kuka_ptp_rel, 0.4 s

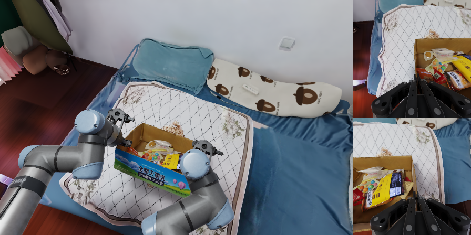R joints -46 -83 -114 -67 80 48, 454 -78 239, 21 -5 -98, -9 -100 3, 5. L joints -72 -80 -117 -62 87 19, 474 258 242, 21 1 -98, -3 -100 -2, 6. Camera 225 -71 1040, 48 16 -86, 32 -95 0

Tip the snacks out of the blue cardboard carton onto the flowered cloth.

R: PTP_REL {A1 -1.83, A2 -1.05, A3 3.39, A4 -7.22, A5 5.04, A6 -2.19}
R: GRIP(0.3)
L: PTP_REL {A1 -0.91, A2 -0.73, A3 3.58, A4 -9.45, A5 2.24, A6 -1.23}
L: GRIP(0.3)
